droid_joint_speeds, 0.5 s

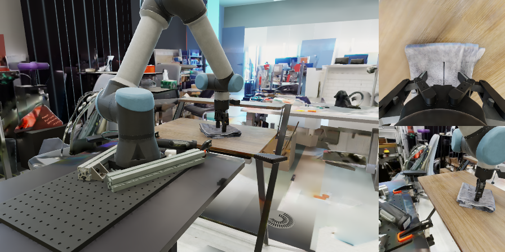R joints -197 -61 112 -141 -90 28, 567 -32 18, -1 0 -100, -71 -71 0, 85. Camera -593 -577 351, 82 52 -24, 53 -85 0

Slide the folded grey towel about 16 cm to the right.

[-0.01, -0.02, -0.01, 0.03, 0.00, -0.01, 0.00]
